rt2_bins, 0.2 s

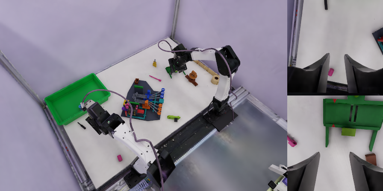R 397 -294 59, 46 -6 -89, -29 -95 -9, 61. L 273 364 211, 64 14 -75, 21 -98 0, 33. Camera -167 411 1055, 45 -33 -83, -60 -80 0

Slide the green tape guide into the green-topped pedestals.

0 128 128 128 128 128 129 76 128 128 128 128 128 128 160
